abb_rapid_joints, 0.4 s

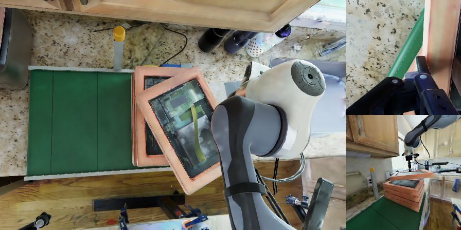R joints -21 1 9 -109 0 108 -39, 544 -118 284, -4 0 -100, -45 89 1, 25. Camera 452 199 934, 13 -25 -96, -4 -97 24
MoveAbsJ [-21.3,0.6,9.0,-109.2,0.5,108.4,-39.4], vmax, fine, tool0;
g_MoveTo 24.9;

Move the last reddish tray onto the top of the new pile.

MoveAbsJ [-19.7,-1.3,10.6,-112.3,1.8,111.8,-13.8], vmax, fine, tool0;
g_MoveTo 0.1;
